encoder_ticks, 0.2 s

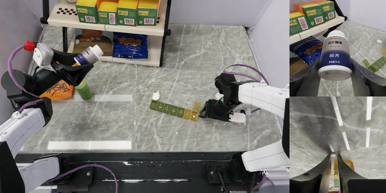R joints 6 90 40 -41 -3 112, 231 -238 12, 0 5 -100, -97 25 1, 13. L joints 9 71 26 63 61 -17, 323 214 271, 61 -77 16, -79 -62 1, 50. Camera -52 32 755, 45 -2 -89, -1 -100 2
2115,3075,2500,1586,2017,3318,13,2155,2853,2343,2767,2741,1853,50

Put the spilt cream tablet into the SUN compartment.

2113,3074,2500,1596,2015,3316,11,2155,2853,2343,2767,2741,1853,8
